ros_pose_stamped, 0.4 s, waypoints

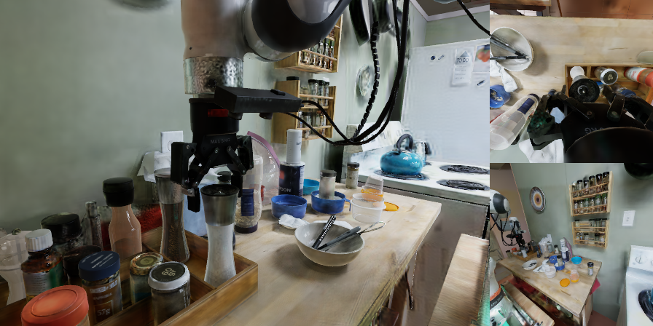R 414 460 166, -1 0 -100, -2 100 0, 84. Camera 94 733 317, 68 -71 -19, -72 -69 1
pose: {position: {x: 0.4141, y: 0.4599, z: 0.1663}, orientation: {x: 0.012, y: -1.000, z: 0.002, w: 0.005}}
gripper: {position: 0.0839}

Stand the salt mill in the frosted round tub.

pose: {position: {x: 0.4140, y: 0.4560, z: 0.1658}, orientation: {x: 0.012, y: -1.000, z: 0.003, w: -0.001}}
gripper: {position: 0.0315}
